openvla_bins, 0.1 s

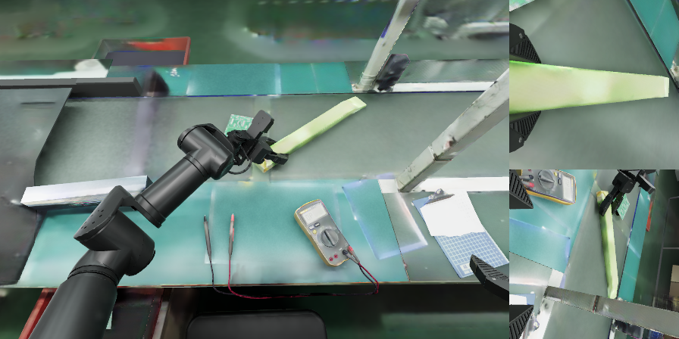R 448 142 475, -32 -36 88, 91 -37 18, 108. L 88 -65 848, 57 -2 82, 60 70 -40, 56. Camera 717, 0 -50 -87

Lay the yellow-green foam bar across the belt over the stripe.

128 128 128 128 128 128 255 127 127 124 128 126 125 97
